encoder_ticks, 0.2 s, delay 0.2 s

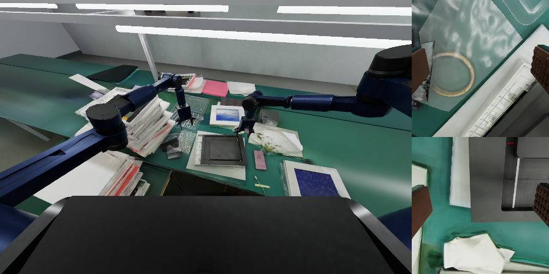R joints -11 66 -61 -85 -69 50, 554 -261 59, 0 -1 -100, 2 100 -1, 75. L joints 3 103 7 74 -81 132, 600 143 117, 0 0 -100, 48 -87 1, 75. Torso joints 46. Base. Camera 21 -1 721, 63 1 -78, 0 -100 -1
1928,2795,1354,1080,1269,2617,75,2077,3216,2124,2885,1122,3553,75,46,0,0,2048

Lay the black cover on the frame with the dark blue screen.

1926,2799,1357,1080,1270,2617,44,2077,3216,2124,2885,1122,3553,75,46,0,0,2048
